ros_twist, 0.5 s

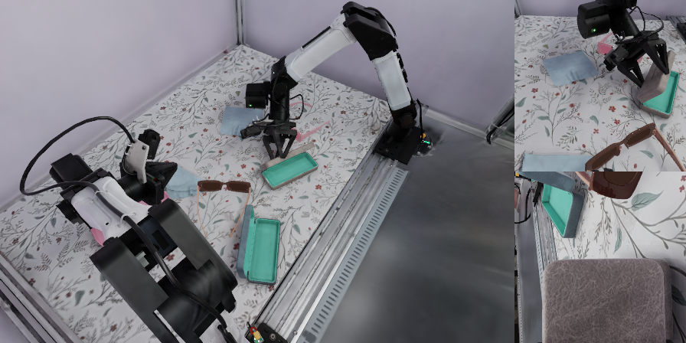R 240 -72 57, -48 73 -50, 51 -23 -83, 66. L 351 197 195, 1 -95 -32, -100 -2 2, 2. Camera -42 428 714, 36 -50 -79, -81 -58 0

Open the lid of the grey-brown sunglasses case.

right_twist: {linear: {x: 0.016, y: 0.005, z: 0.001}, angular: {x: 0.03, y: -0.01, z: -0.03}}
right_gripper: {position: 0.050}
left_twist: {linear: {x: 0.000, y: 0.000, z: 0.000}, angular: {x: 0.00, y: 0.00, z: 0.00}}
left_gripper: {position: 0.002}
